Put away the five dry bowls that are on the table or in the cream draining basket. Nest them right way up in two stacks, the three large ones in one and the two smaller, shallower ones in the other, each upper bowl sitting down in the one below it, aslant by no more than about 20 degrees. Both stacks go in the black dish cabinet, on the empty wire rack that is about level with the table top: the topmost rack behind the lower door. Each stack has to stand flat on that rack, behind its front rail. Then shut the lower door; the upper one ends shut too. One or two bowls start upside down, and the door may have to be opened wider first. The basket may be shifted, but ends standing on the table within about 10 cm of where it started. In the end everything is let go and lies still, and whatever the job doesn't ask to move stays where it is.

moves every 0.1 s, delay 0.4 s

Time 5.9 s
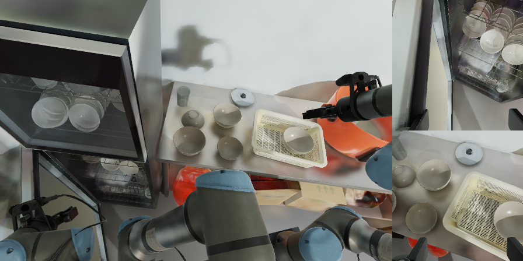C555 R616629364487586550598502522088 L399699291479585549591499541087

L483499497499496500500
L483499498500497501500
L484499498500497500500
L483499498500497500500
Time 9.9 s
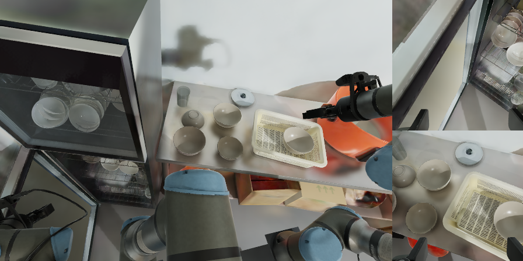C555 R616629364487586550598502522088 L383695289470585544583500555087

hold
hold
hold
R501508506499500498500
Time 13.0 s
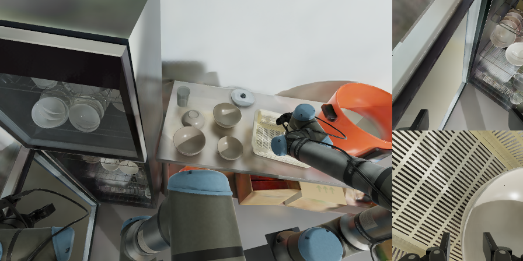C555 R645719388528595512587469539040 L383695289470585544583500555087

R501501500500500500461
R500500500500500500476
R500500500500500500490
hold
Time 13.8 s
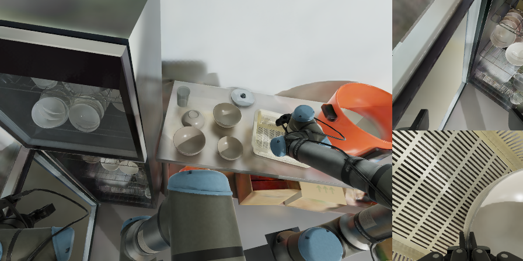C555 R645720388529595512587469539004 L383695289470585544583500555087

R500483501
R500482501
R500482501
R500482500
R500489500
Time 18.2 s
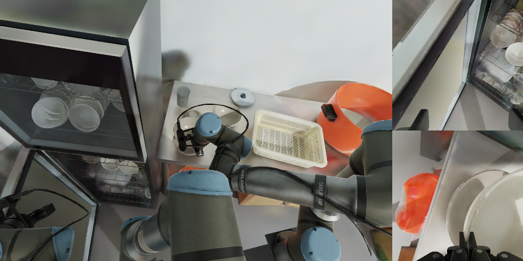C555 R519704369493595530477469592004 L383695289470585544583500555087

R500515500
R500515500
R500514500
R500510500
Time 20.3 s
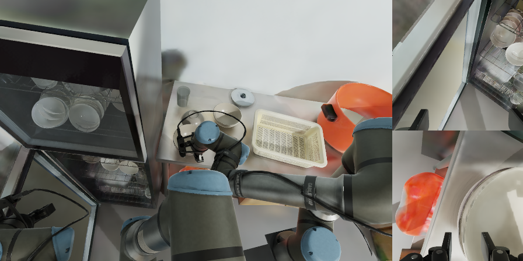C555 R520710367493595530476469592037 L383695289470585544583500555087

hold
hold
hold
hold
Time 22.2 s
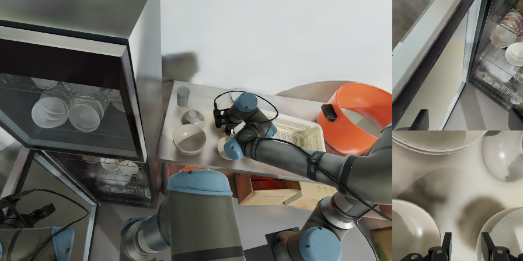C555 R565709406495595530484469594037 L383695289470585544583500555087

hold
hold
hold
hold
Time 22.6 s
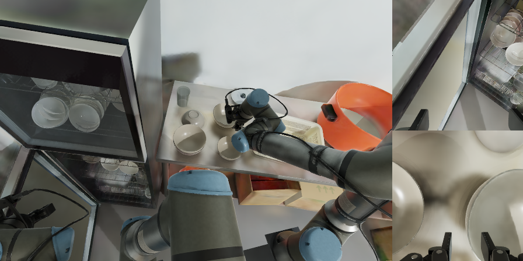C555 R571710410495595531485469594037 L383695289470585544583500555087

R499505503
R499510506
R498514508
R499514508
R499514506
R499514505
R499515505
R500516505
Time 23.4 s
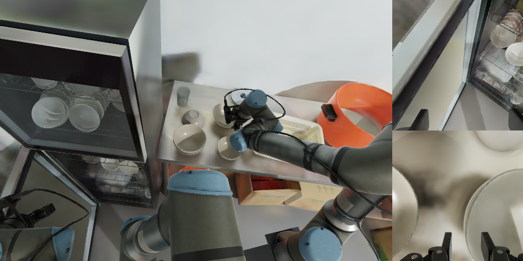C555 R570714412495595531485469594037 L383695289470585544583500555087

R500511504
R500507502
R500503501500500500464
R500503500500500500464
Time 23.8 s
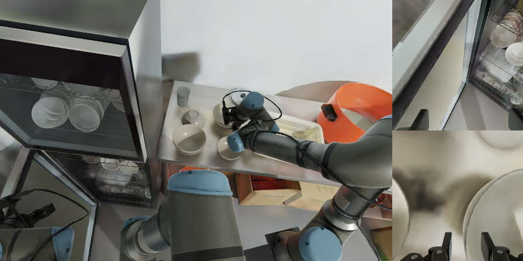C555 R570719414495595531485469594037 L383695289470585544583500555087

R500502500499500499465
R500501500499500499480
R500500500500500500494
R500500499500500500495
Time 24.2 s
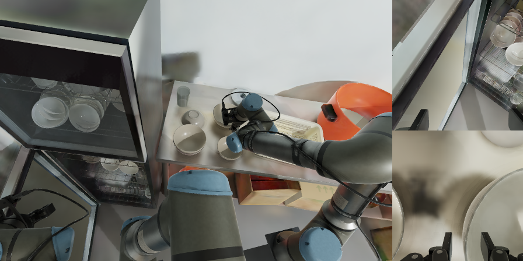C555 R570721415495595531485469594021 L383695289470585544583500555087

R500500499500500500495
R500500499500500500495
R500494499
R500488499
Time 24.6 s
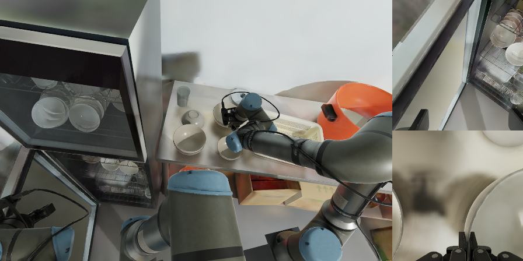C555 R570721415495595531484469594006 L383695289470585544583500555087

R500483500
R499481501
R499481501
R499481501
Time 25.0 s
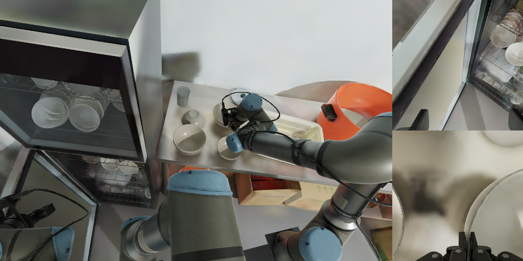C555 R570720414495595530484469594006 L383695289470585544583500555087

R499482501
R499482501
R499482501
R499482501
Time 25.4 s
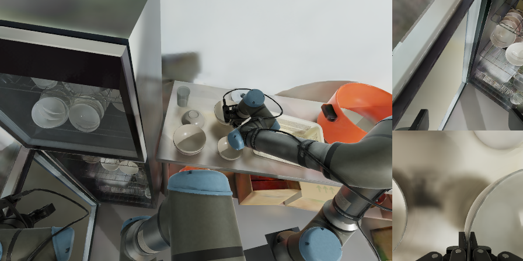C555 R570714414495595530484469594006 L383695289470585544583500555087

R499481501
R499481500
R499481501
R499482500
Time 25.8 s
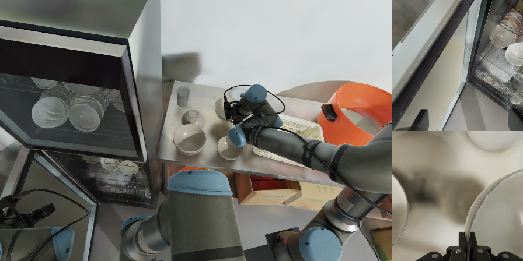C555 R570708415495595530484469594006 L383695289470585544583500555087

R499482501
R500482500
R499481501
R500481501
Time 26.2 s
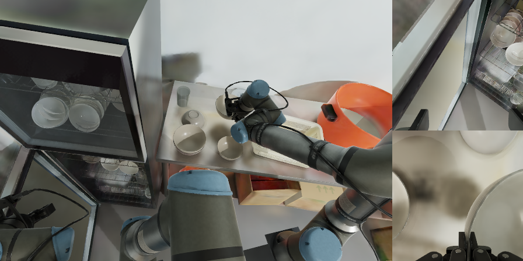C555 R570702415495595530484469594006 L383695289470585544583500555087

R499487501
R500494501
hold
hold
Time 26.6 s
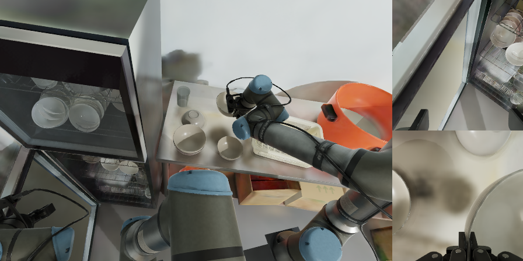C555 R570696415495595530484469594006 L383695289470585544583500555087

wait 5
R487499492500497500495
R456499471500490500495
R419499441500481500495
R399499415500474500495
R401499403500473500495
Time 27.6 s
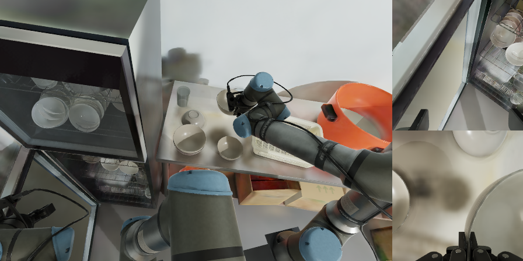C555 R569694414495595531484469594006 L383695289470585544583500555087

R420500408500475499495
R449501435500483499495
R478501469500492499495
R496502492
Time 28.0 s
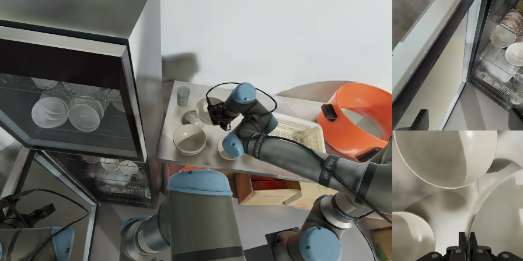C555 R537694387486595528458469585006 L383695289470585544583500555087

hold
hold
hold
hold
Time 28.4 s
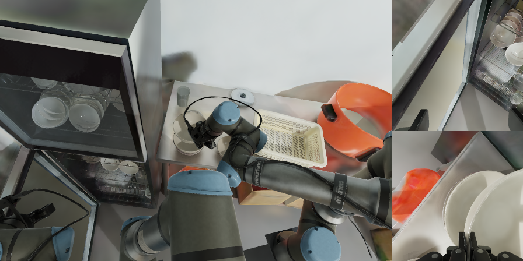C555 R525694371483595526446469578006 L383695289470585544583500555087

R500506500
R499511501
R498515502
R499516501
R500516501
R501516500
R500516500
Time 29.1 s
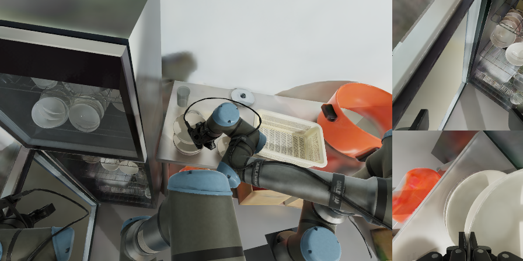C555 R524696371483595526446469578006 L383695289470585544583500555087

R501516500
R500517501
R500517500
R500516500
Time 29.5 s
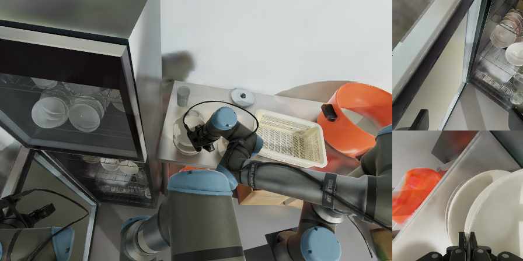C555 R524702371483595526446469578006 L383695289470585544583500555087

R501515500
R500511500
R500508500
R500505500
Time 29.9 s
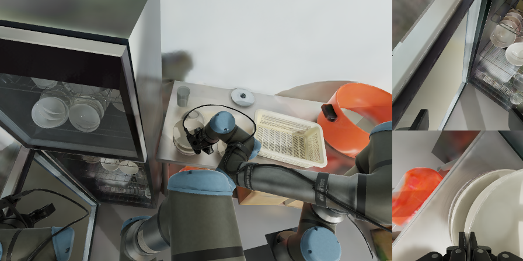C555 R524707371483595526446469578006 L383695289470585544583500555087

R500505500500500500531
R500504500500500500531
R500503500500500500531
R501503500499500500520
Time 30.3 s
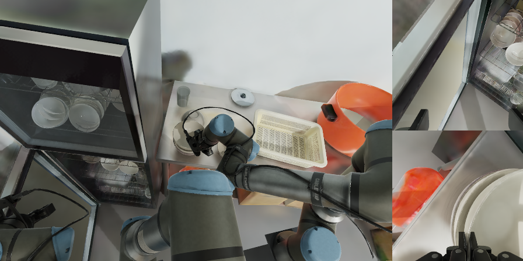C555 R524710371483595526446469578006 L383695289470585544583500555087

R501502500499500500508
hold
R501495499
R502490498
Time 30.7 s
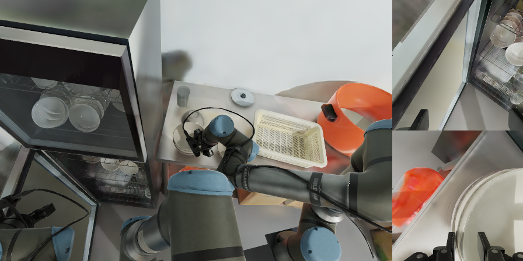C555 R524711371483595526446469578037 L383695289470585544583500555087

R502484496
R502483496
R502483496
R502484496
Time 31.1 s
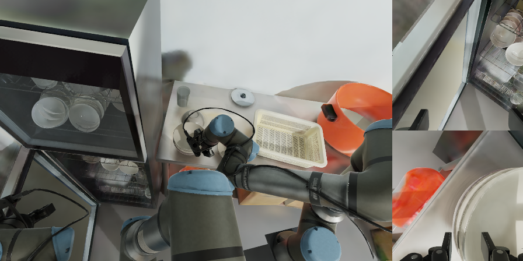C555 R525710371483595525446470579037 L383695289470585544583500555087

R501489497
R500495499
hold
hold
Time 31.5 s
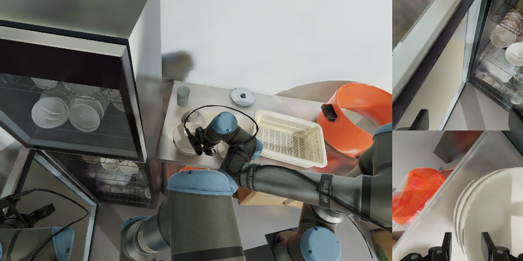C555 R526704370483595525446470579037 L383695289470585544583500555087

R499499501500501500500
R497498504499504501500
R495498509498509501500
R493499515496514502500
R491499520495518502500
R490499525494522503500
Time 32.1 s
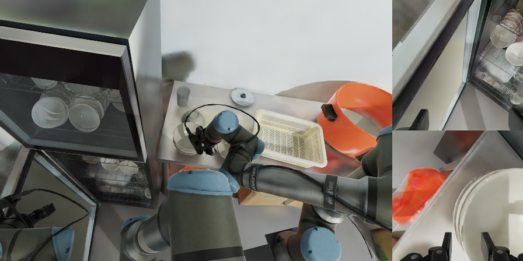C555 R526703370483595525447469579037 L383695289470585544583500555087

R489499528493526503500
R490500532493529503500
R490501535492531503500
R491502538492533503500
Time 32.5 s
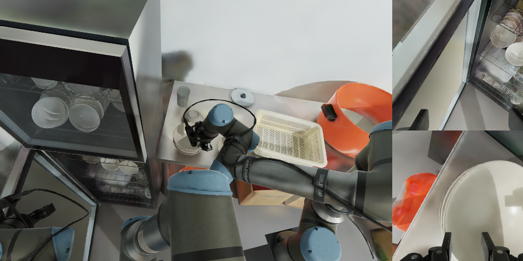C555 R522702376486596523466473590037 L383695289470585544583500555087

R493503540492535503500
R495504541492536503500
R497506541492537502500
R499507541492537502500
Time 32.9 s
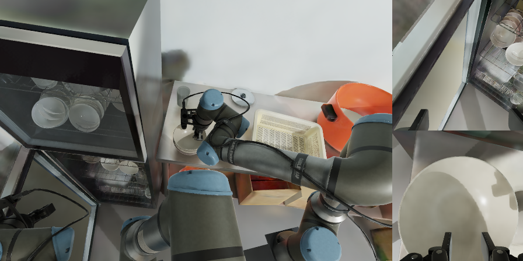C555 R518702389490598519504482598037 L383695289470585544583500555087

R501508540493536501500
R503508539493535501500
R505509537493533500500
R507509535494532500500
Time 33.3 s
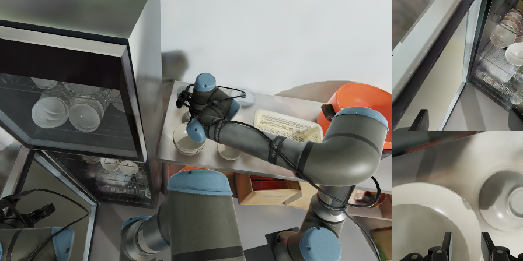C555 R516703404495599513549492587037 L383695289470585544583500555087

R508509531494529500500
R508508527495526499500
R507508523496522499500
R507507518497518499500
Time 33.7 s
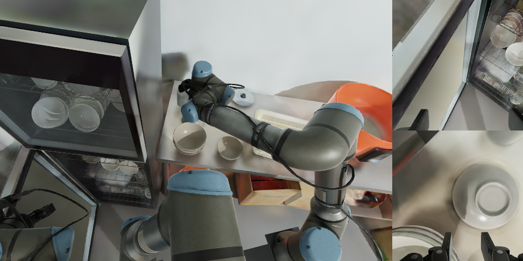C555 R517706418498600506581498559037 L383695289470585544583500555087

R506506513497514500500
R504504508498509500500
R502503503499504500500
hold
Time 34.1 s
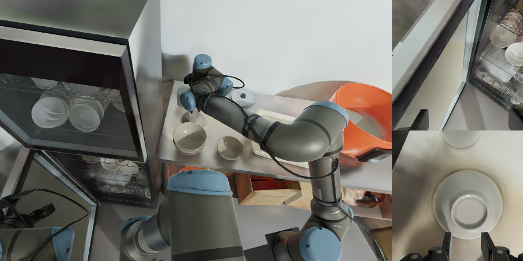C555 R520709427500600501595500532037 L383695289470585544583500555087

hold
hold
hold
R500506501500500500540
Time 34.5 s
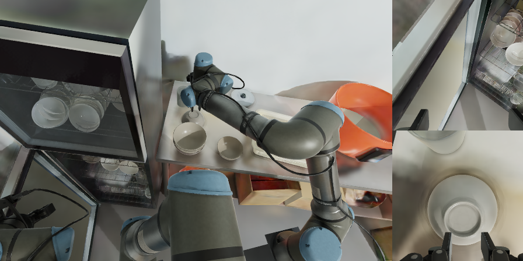C555 R521709429500600500597500525037 L383695289470585544583500555087

R499511502500500500540
R498515502500500500540
R498515502500500500539
R498515502500500500527
R498515502500500500516
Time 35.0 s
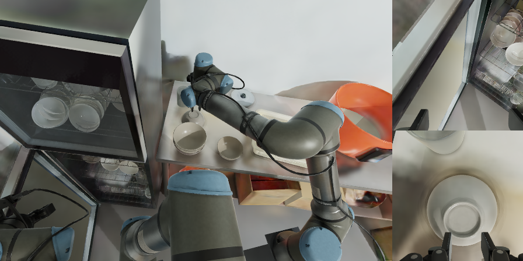C555 R521711429500600500597500525049 L383695289470585544583500555087

R499516501
R500516500
R500516500
R500515500
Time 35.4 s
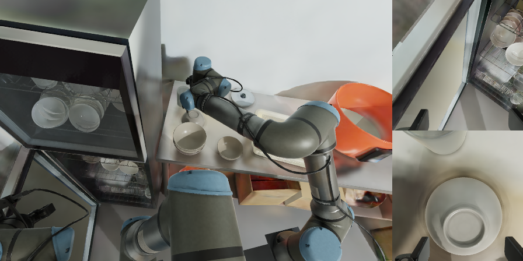C555 R520716430500600500597500525088 L383695289470585544583500555087

R500511500
R500508500
R500504500500500500460
R500503500500500500460
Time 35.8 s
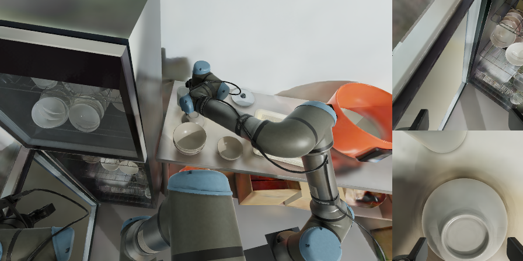C555 R520722430500600500597500525088 L383695289470585544583500555087

R500501500500500500460
R500501500500500500460
R501499499499500499460
R501500499499500499460
